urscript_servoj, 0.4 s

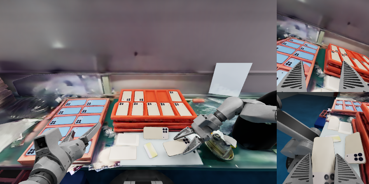R joints -11 -73 -91 -82 34 25 68, 240 -204 93, -17 70 -70, 97 25 1, 77. L joints 140 -18 -10 -167 -16 31 -12, 218 264 260, 93 1 -36, 12 -95 30, 119. Base. Camera -118 26 676, 84 0 -54, 0 -100 0
servoj([-0.1989, -1.2664, -1.5882, -1.4367, 0.5965, 0.4313, 1.1832]) # right
rq_move(91) # right
servoj([2.4423, -0.3084, -0.1703, -2.9089, -0.2794, 0.5351, -0.2012]) # left
rq_move(2) # left
set_base([0.000, 0.000, 0.0000])

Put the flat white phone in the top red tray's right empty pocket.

servoj([-0.2083, -1.4708, -1.5770, -1.6052, 0.8347, 0.3652, 1.0792]) # right
rq_move(123) # right
set_base([0.000, 0.000, 0.0002])
